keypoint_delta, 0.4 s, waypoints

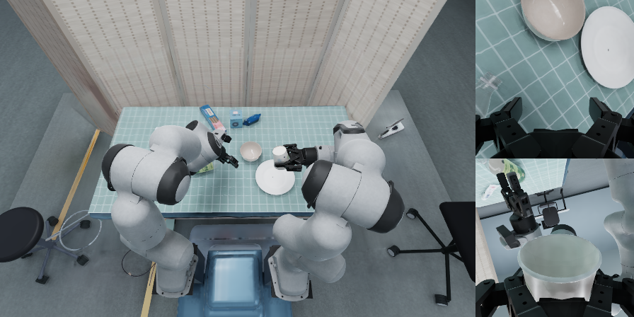R 164 877 517, -100 7 -1, 0 -23 -97, 60. L -34 1074 601, 45 89 -2, 76 -39 -51, 80. Camera 1188, 0 86 51, 100 0 0

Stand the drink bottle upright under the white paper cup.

R499502499500481498502519503 L474481512442538481462498511
